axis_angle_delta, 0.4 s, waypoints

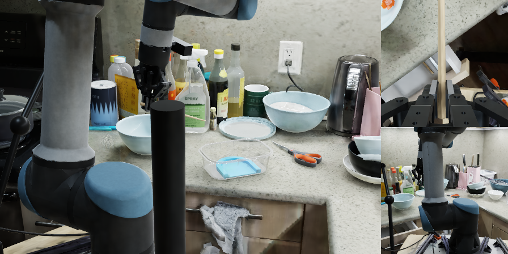R 281 279 226, -7 15 -99, -2 -99 -15, 7. Camera -443 -673 631, 63 69 -37, 74 -67 0

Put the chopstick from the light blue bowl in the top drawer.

position: -16.9 -2.7 -3.9; rotation: -0.33 0.53 0.78 28.8; gripper: 0.0
